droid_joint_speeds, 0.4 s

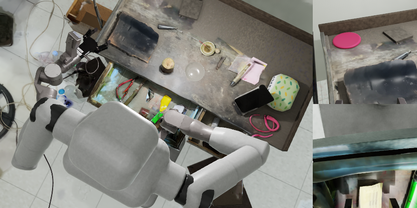R joints 56 34 -115 -111 -43 6 65, 183 -88 -60, 0 1 -100, 9 100 1, 48. L joints 44 14 -28 -123 -18 10 -31, 363 338 163, 92 -25 -29, -27 -96 -2, 70. Camera 67 -79 1259, 14 7 -99, 47 -88 0

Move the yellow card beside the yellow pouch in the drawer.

[0.08, -0.06, -0.12, 0.05, 0.06, 0.05, -0.09, 0.32, 0.00, 0.00, 0.00, 0.00, 0.00, 0.00, 0.00, 0.00]
